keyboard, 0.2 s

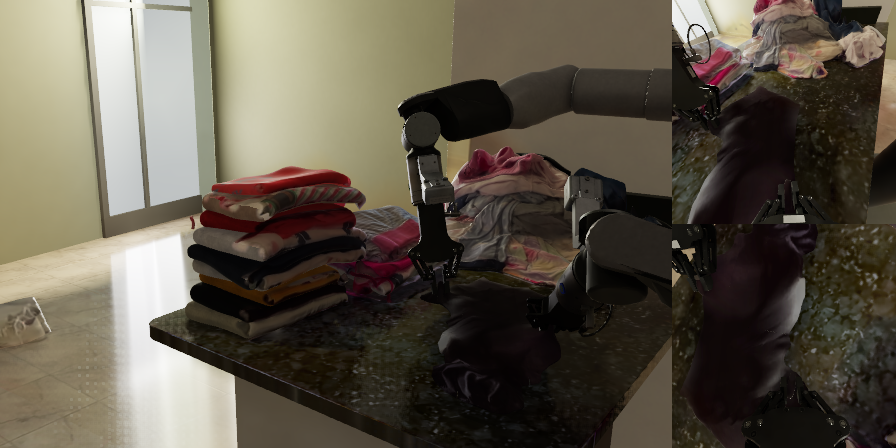R 170 376 1026, 11 93 -36, -99 13 3, 12. L 302 380 876, 4 65 76, 98 10 -14, 10. Camera 443, 0 26 97, 100 0 0

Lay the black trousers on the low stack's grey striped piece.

R> d1 r30 w1 x12 L> a1 r31 w2 x10
